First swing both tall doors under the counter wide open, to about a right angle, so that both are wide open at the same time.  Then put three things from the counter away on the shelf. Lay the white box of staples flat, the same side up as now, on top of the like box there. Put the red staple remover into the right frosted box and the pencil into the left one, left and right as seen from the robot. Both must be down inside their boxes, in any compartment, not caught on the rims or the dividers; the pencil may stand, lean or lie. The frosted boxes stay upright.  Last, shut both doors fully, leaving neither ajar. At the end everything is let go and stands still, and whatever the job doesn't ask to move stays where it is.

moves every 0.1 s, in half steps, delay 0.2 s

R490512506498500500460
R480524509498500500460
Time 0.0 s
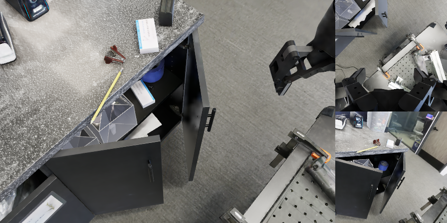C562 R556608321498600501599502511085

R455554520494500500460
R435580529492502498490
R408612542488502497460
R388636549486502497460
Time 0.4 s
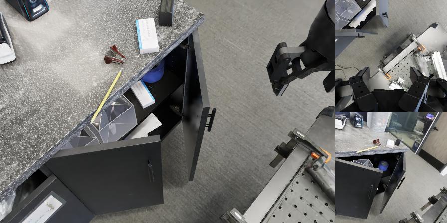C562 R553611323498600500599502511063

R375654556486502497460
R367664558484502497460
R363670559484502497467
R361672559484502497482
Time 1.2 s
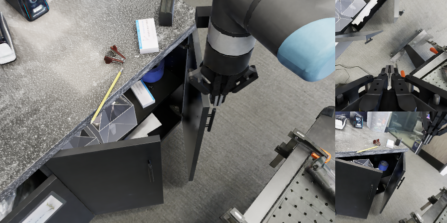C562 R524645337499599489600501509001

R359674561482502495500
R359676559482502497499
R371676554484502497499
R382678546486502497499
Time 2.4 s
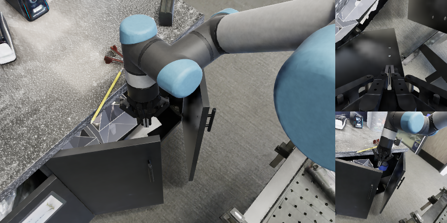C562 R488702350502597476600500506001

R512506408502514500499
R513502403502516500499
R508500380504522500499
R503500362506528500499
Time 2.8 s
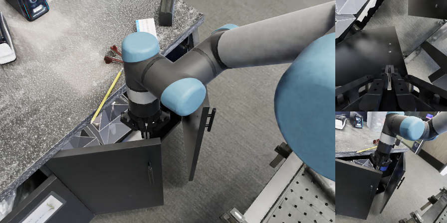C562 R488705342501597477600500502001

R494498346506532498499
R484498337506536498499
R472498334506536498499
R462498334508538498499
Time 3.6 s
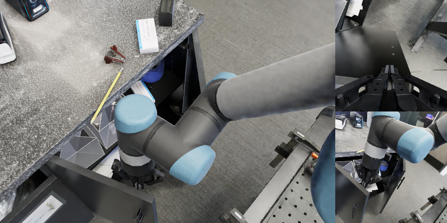C562 R484705308496598483597499476001

R443502405508524496499
R459502444510522494499
R492502510514520491499
R519504563519518489499
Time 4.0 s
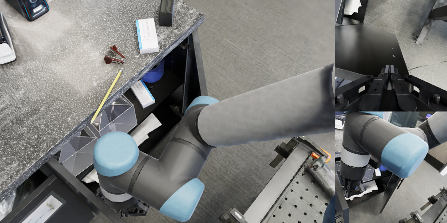C562 R476704292495599486593500464001

R548504618525518485499
R570504658527520481499
R583504684531520479499
R592502701531522479499
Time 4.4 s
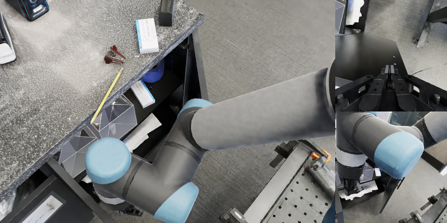C562 R476705297498600494590499456001

R598502707533522478499
R600502709533522478499
R602502711533522478499
R602502711533522478499
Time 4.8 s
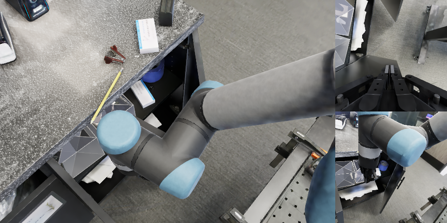C562 R486705321506600507586498448001

R602502707531522479499
R602502701529520481499
R603502687523516485499
R604504675514510491499
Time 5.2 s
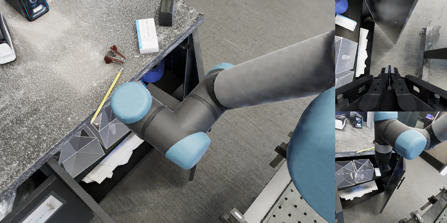C562 R497705346516597520580499440001

R599504649508506494499
R592504627
R588504592
R583504566502502496499
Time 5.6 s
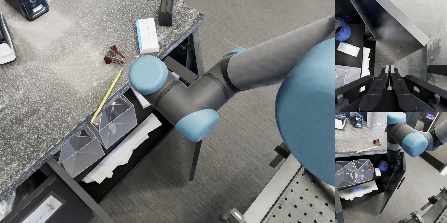C562 R509705367521594526577500436001

R584504546
R582504534502502494499
R584502536504502494499
R586500538504502494499
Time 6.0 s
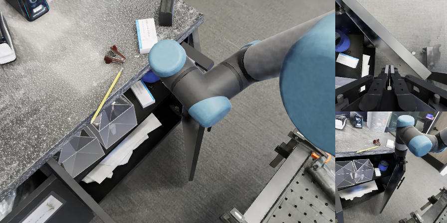C562 R519705377522594527577500436001

R597498555508504492499
R607498569508506492499
R610498583510506490499
R608498593511506489499
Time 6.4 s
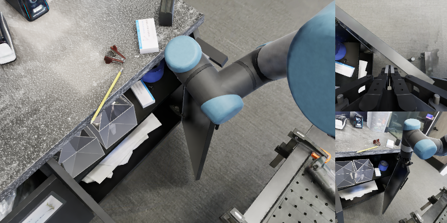C562 R529705382525593529576500435001

R599500601511506489499
R591502605511506489499
R575502602511506489499
R561502597510506490499
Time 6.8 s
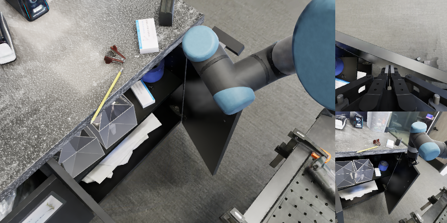C562 R541705393529590532575500433001

R545502570506506492499
R530504548504504494499
R519504525
R511504513
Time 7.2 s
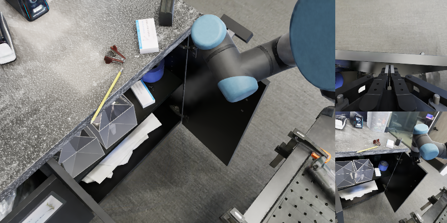C562 R548704404533588535573500432001

R508504504
R504504502
R504504500
hold
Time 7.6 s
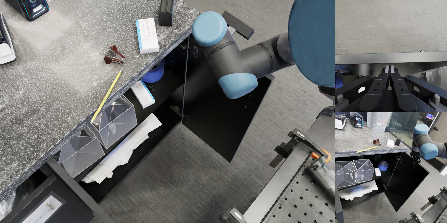C562 R549705407534587536573500431001

hold
hold
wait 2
R486478491500500500540
R475456483500500500540
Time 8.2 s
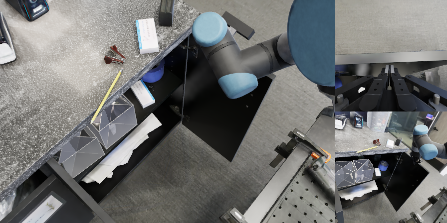C562 R550705407535587536572499431001

R449420479502490500540
R427390476502482500540
R396364493504452500540
R371348510506426498540
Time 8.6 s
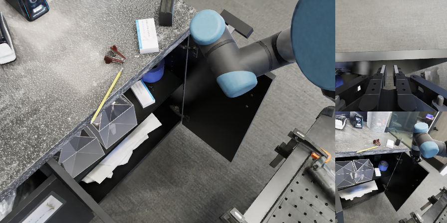C562 R547701406534587536573499432021

R339352522508406498533
R314362531510394498533
R290390530512394499523
R275416525512394499509
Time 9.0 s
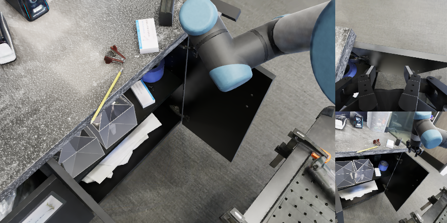C562 R533685406524586545588500453059

R277440519512404501500
R283462513510412500500
R317476507508430500500
R352486505506444500500
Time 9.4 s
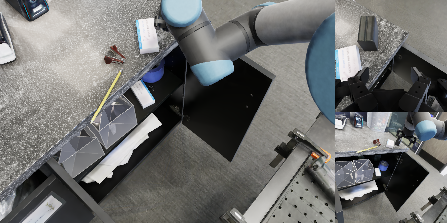C562 R508675410503584554600500494074

R398490501504462500500
R436494499502476500500
R462496498502486500500
R478498497500494500500
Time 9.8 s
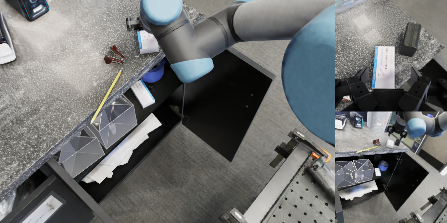C562 R490673411489582556598500519074

R486498497
R490498498
R494498498
R496500498
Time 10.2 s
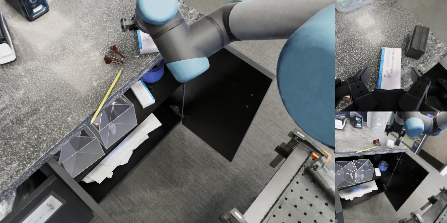C562 R487673411487582555597500523074

hold
hold
hold
hold
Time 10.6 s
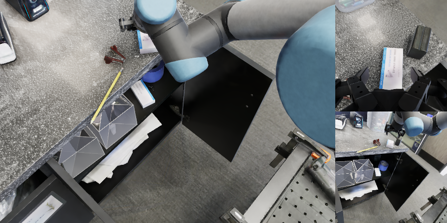C562 R486672411487582555597500523074

hold
R502518508500504500500
R501536516500506500500
R501556524502512500500
R500570532502514500500
R499570530502514500500
R499566528502510500500
R499558522500506500500
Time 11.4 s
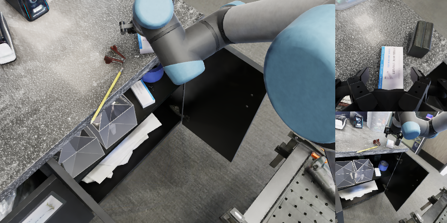C562 R486678413489582556598500519074

R499554518
R499538514
R501526512
R502514508
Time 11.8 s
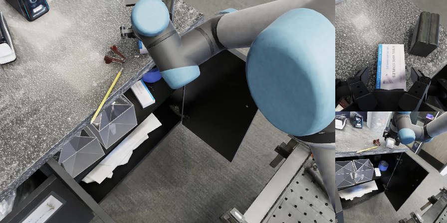C562 R486686415491582556599500516074

R502506506
R502502506
R502498504
R502498504
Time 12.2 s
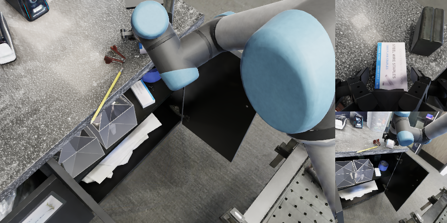C562 R486689416491583556599500516074

R502498504
hold
hold
hold
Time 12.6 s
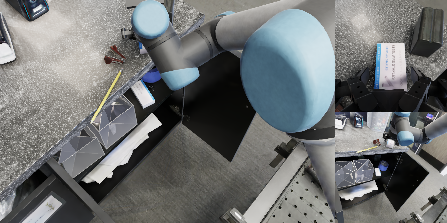C562 R486689416491582556599500516074

R500500498500500500460
R500500498500500500460
R500500498500500500460
hold
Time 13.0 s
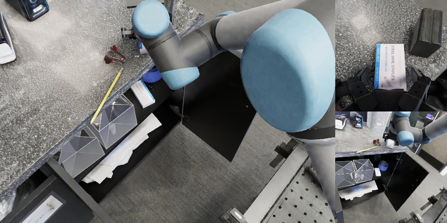C562 R486688417491582556599500516074

R500500498500500500460
R500496496500500500460
R500472496500500500460
R500450496500500500460
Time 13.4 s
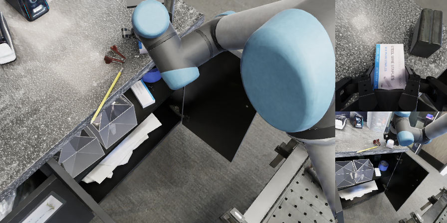C562 R486688417491582556599500516051

R505430482500498500490
R509418470502494500490
R525436431502480502490
R537456396504468504490
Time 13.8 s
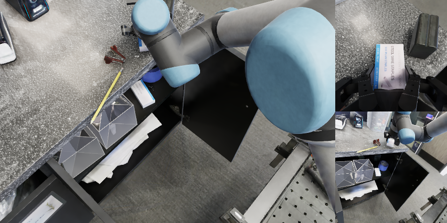C562 R486684416491582556599500516051

R551478356504456506490
R562494331506448508490
R571514319506442510490
R575530315508438510490
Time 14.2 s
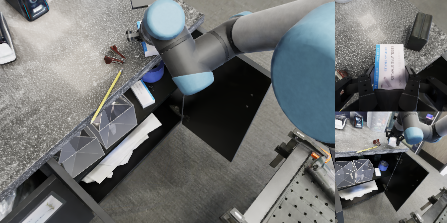C562 R490679405484582555596501527051

R572564347506452502490
R568594379504466494490
R557630431503486484490
R549662472501500478490
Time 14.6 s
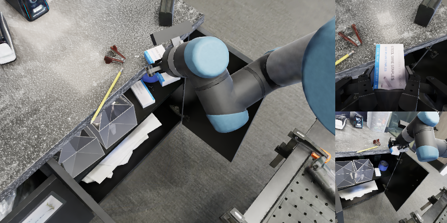C562 R499684384469580551587503549051

R542686506499510474490
R535700526497516472490
R527708531499516474490
R518712533499514480490
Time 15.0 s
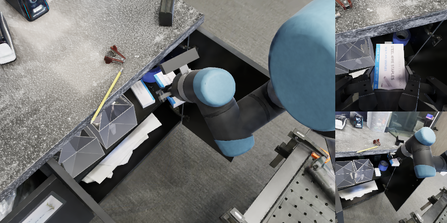C562 R505702379474582551586496551051

R505714524498506494490
R495716518498498506490
R486704509497492516490
R482692505497488522490
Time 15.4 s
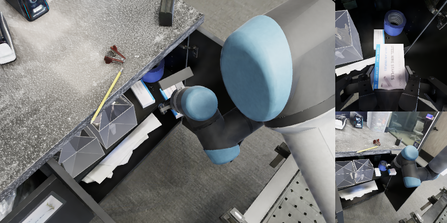C562 R507727383483584551588489546051

R484656501499488520490
R486626499499490518490
R490582500499492512490
R494550500500496508490
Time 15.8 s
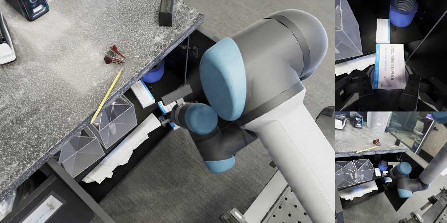C562 R506750384475583549587496550051

R496526500
R498512500
R500506500
hold
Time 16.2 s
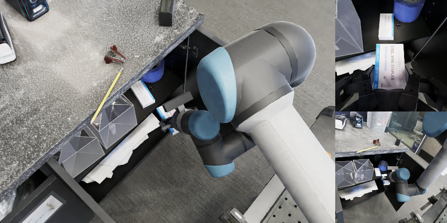C562 R505758384471582549585500552051

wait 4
R487504519
R472512537
R446524571
R425536600
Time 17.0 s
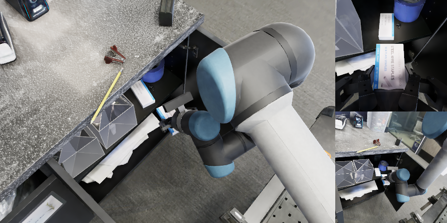C562 R504759385470582549585500552051

R404546627
R391552645500502498490
R389552647
R391552643
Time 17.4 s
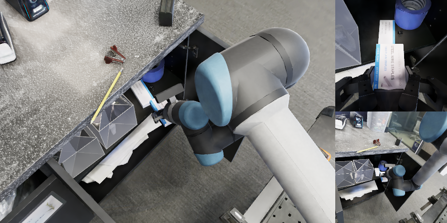C562 R496763396470582549586500552051

R408546618
R425542594
R445540569
R457540552
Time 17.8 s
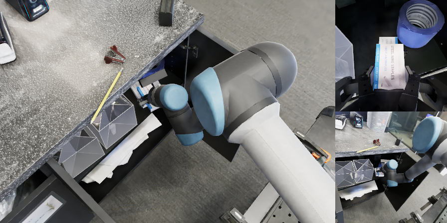C562 R484769413471582549586500551051

R468544538
R477546529
R483538519
R490526510
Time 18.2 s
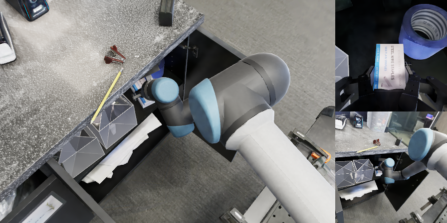C562 R478774421471582549586500551051

R494516504
R496510500
R498506498
R498504498
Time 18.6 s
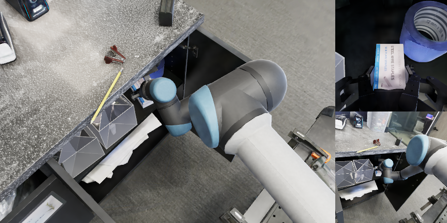C562 R477777423471582549586500551051

R498502496
hold
hold
hold
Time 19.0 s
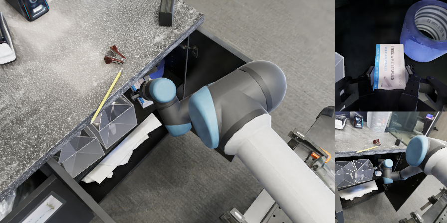C562 R477778423471582549586500551051

hold
hold
hold
R500498502500502502515
R500498502500502502515
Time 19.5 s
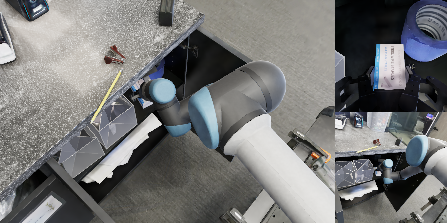C562 R477778423471582549586499551051

R500498502500502502515
R500498502500500500515
R509478488500500500514
R517460473
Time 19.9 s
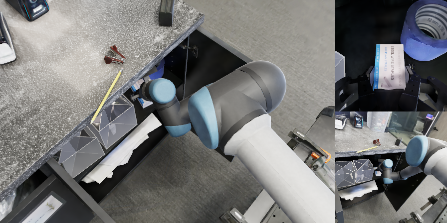C562 R477778423471582549586500551059

R544440452500498500500
R569426437502496500500
R604418419502492500500
R633412404504490498500
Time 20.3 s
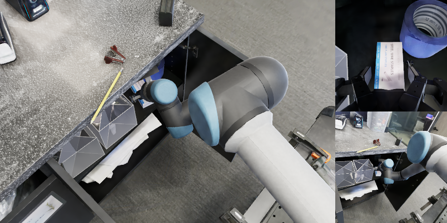C562 R479774419471582549586500551066

R643394397502488498500
R645376395502486496500
R611344403494480490500
R578318416487474485500
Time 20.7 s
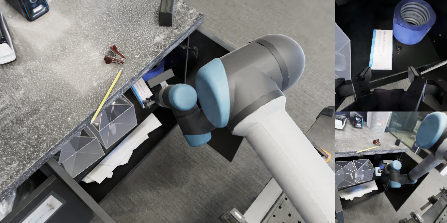C562 R493765409470582548584499554066

R539298430481470481500
R513286439477466479500
R497280446475466479500
R486276449475466477500
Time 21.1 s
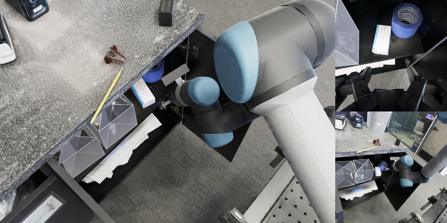C562 R503744398470586542579497562066

R480274449475466477500
R478274449475466477500
R468274454473464477500
R460276458473464477500
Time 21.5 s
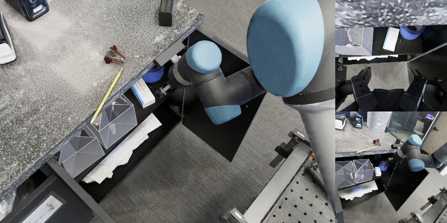C562 R502718393474592529569497572066

R425296478473464473500
R394314499475466471500
R357354525479468469500
R330386546481470469500
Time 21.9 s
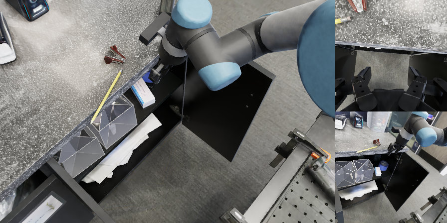C562 R497692388480597515558500582066

R323416555485472471500
R325440558487476473500
R353460549489480477500
R382472538491484482500
